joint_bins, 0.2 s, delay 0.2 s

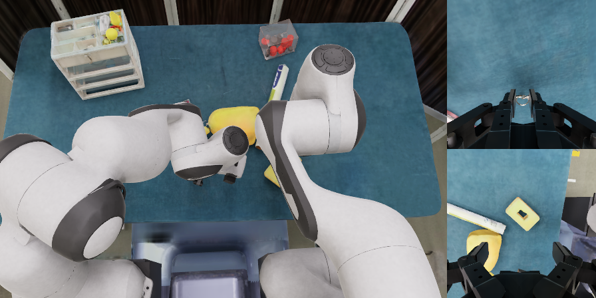R joints 1 -41 1 -154 0 113 44, 329 -241 296, 0 -1 -100, -100 -4 1, 85. L joints -5 12 -35 -147 40 141 -12, 322 18 48, 8 32 -94, -95 31 2, 18. Camera -4 -40 1169, 32 -2 -95, -5 -100 1

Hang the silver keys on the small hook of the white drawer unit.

128 128 128 128 128 128 128 255 125 99 138 122 105 126 178 0
